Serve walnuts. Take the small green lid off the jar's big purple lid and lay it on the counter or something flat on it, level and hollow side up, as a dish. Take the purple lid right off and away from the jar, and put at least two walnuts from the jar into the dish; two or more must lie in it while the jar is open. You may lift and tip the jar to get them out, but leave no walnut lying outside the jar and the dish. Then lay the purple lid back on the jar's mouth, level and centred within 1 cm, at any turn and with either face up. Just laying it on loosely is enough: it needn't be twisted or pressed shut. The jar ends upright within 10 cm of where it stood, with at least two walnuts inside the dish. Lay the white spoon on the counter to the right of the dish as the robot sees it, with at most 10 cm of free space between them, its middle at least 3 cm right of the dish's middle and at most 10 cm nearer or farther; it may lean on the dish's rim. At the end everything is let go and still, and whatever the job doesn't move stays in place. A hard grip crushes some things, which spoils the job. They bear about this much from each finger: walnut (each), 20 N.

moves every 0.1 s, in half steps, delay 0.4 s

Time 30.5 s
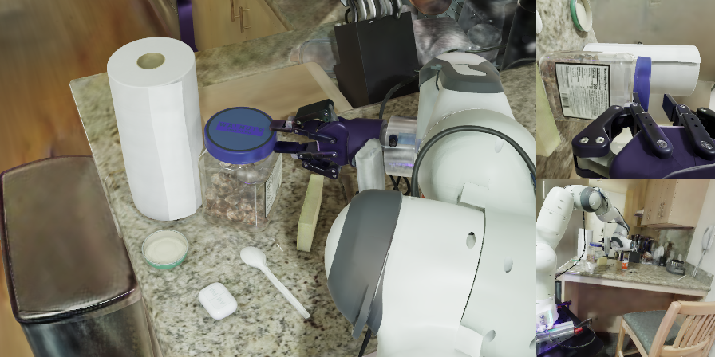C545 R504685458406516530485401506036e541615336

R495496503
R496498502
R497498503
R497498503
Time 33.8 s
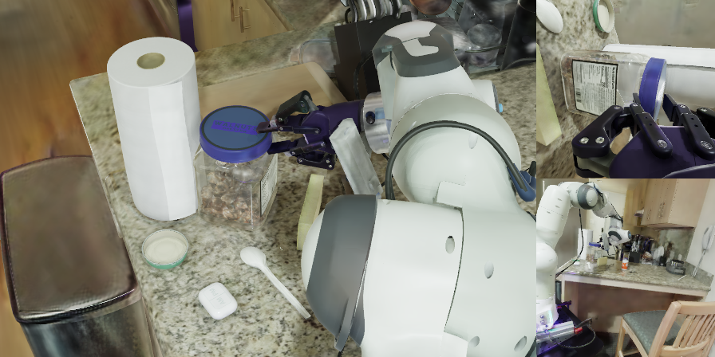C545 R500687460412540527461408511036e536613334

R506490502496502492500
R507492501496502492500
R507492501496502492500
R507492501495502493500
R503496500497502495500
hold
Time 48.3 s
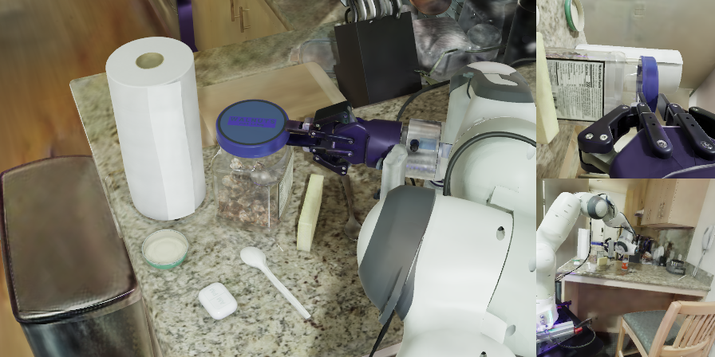C545 R509683458403505524495400499021e548621342

R508502499
R503502500
R500500500
hold
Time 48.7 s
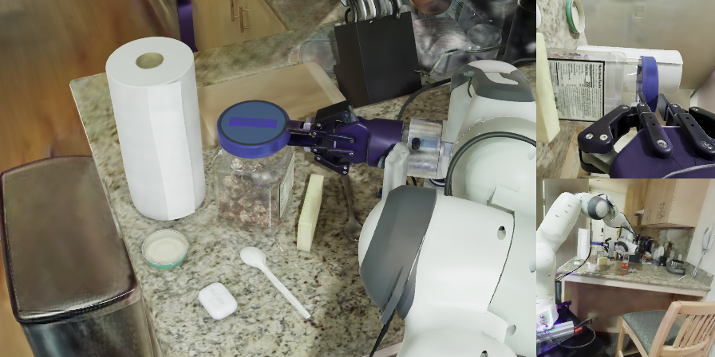C545 R510683458403506522494400501021e548621342

hold
hold
R497490500500500503490
R497480500501500506490
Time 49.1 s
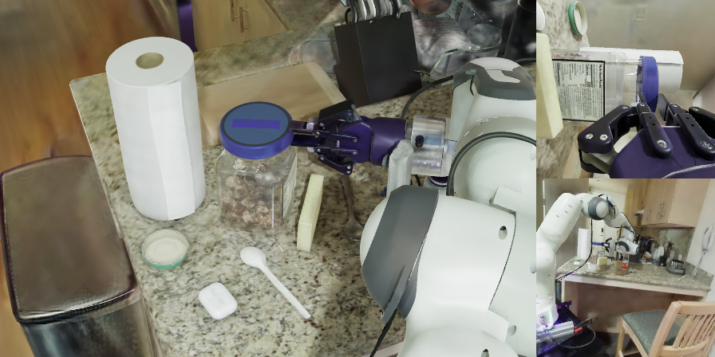C545 R511683458403507521493400502021e549622342

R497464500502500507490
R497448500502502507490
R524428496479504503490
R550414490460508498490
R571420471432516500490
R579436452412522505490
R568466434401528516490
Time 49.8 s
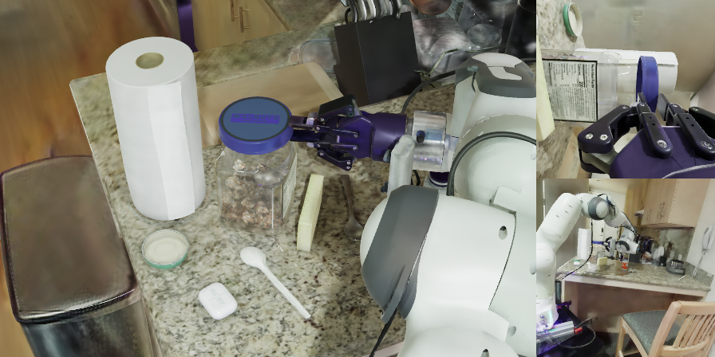C545 R511680458402505520495400503021e549621342

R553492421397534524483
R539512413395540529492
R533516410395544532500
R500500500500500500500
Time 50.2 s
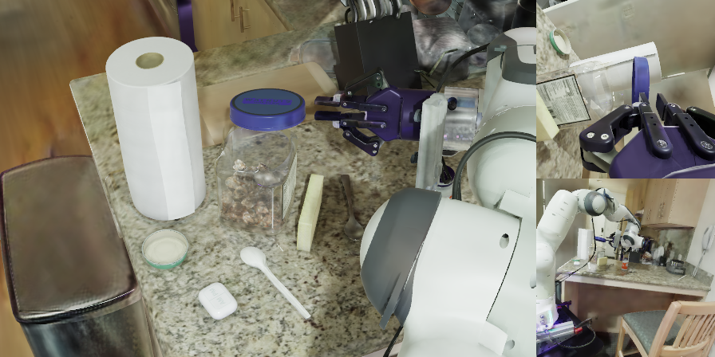C545 R522669457403510523499407536012e547618337

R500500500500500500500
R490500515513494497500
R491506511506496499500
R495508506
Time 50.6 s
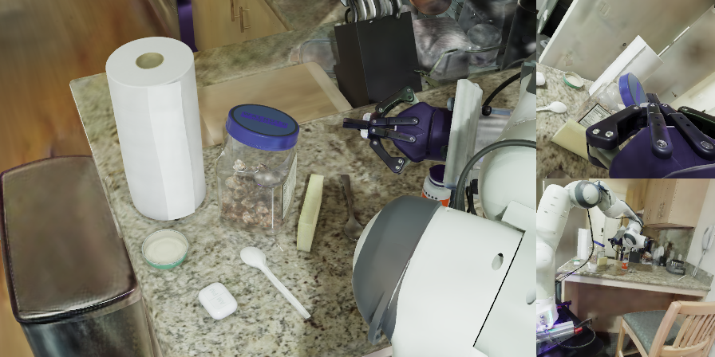C545 R530670447406513531516436575000e545613329

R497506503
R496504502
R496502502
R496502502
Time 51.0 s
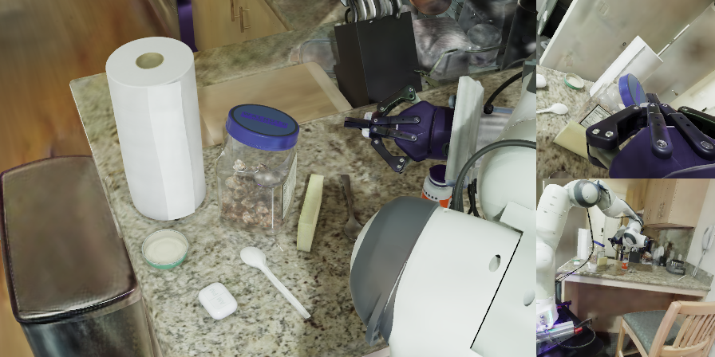C545 R530669447406513531515435575000e544612329

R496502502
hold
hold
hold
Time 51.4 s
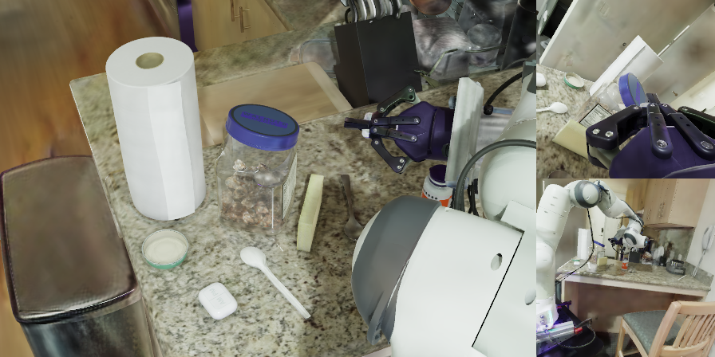C545 R530670448406513530515435574000e545613329

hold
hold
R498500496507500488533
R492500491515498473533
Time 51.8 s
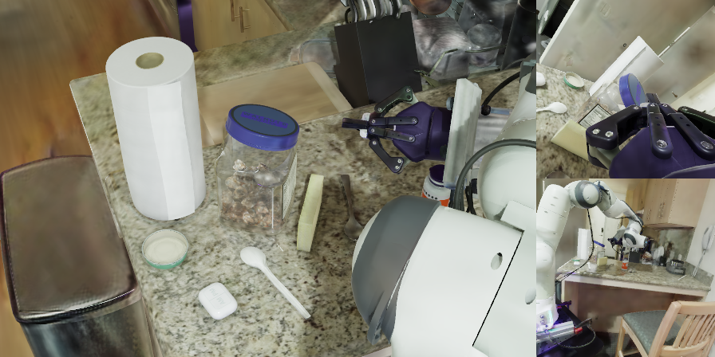C545 R529670448405513530515434574000e545613329

R480496481529498446530
R467488470543498424520
R452482460551494405511
R441482449556494393500
R431490440555488387500
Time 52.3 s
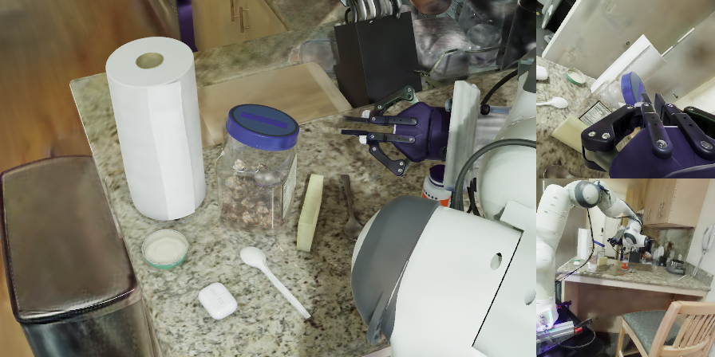C545 R530671448406517529509430570017e543612328

R427498434554486386500
R424508434549480385500
R425514437546476385500
R430518444541474386500
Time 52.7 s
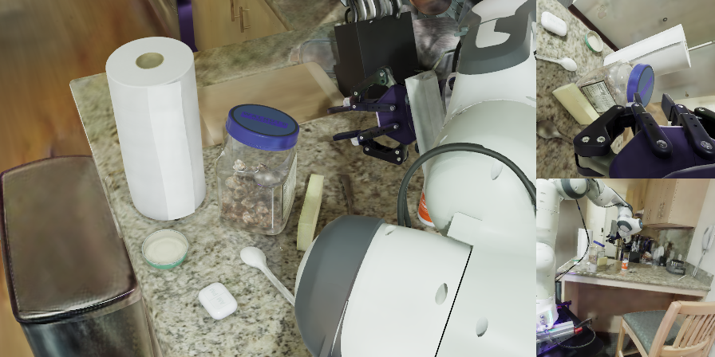C545 R524669447419549533470418550032e531606318

R434520451539472384500
R442520460536468385500
R449520471534466385500
R457520483530466387500
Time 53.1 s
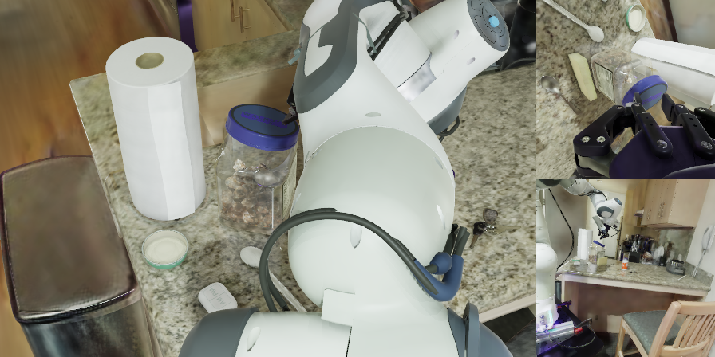C545 R511668442453578541423441524032e513603300

R464520493527468387500
R470520501525468386500e361568460
R474518507525468386500e343586463
R480516509525468383500
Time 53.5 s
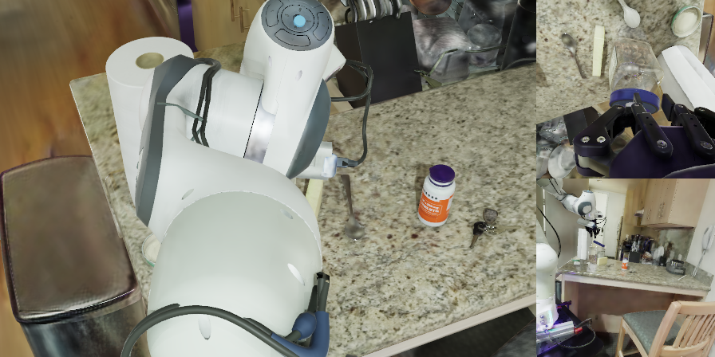C545 R497670440493586551400493498032e499605289

R487512510525470380500
R511508515518478388500
R533504520513484394500
R547496521509492414500
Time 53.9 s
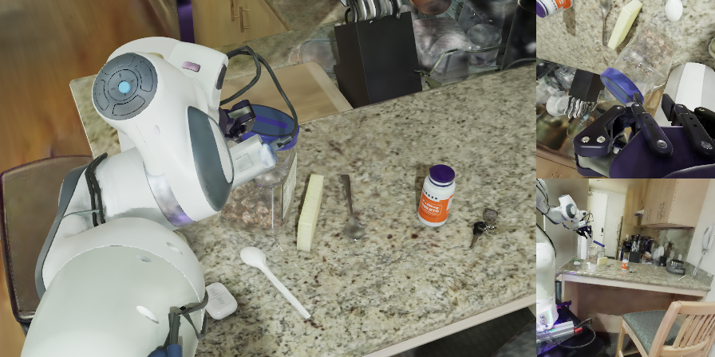C545 R486673442526573563415548479032e483612285

R549490523507496433500
R540484515506498455500
R528480507506500474500
R517480504506500487500
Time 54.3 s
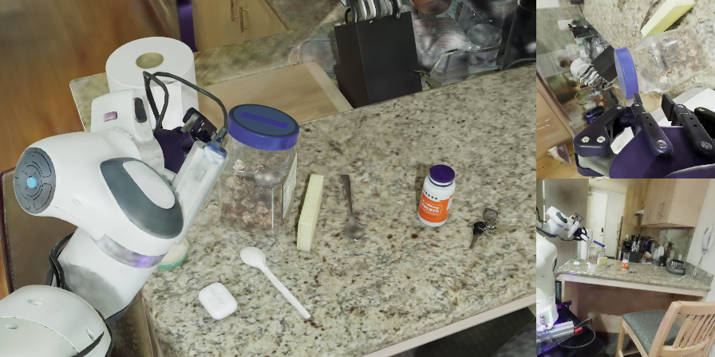C545 R482677445547549573455585472032e464626283

R513482500506500492500
R512486502504500495500
R512486502504500495500
R513488500
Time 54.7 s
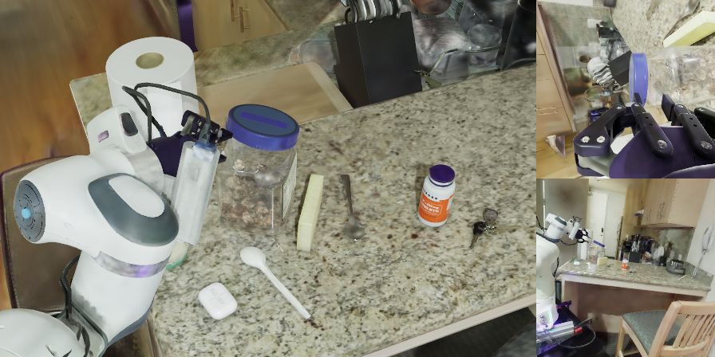C545 R486678447556538574474592472032e456635285

R510490501
R507492498
R504496495
R502500494
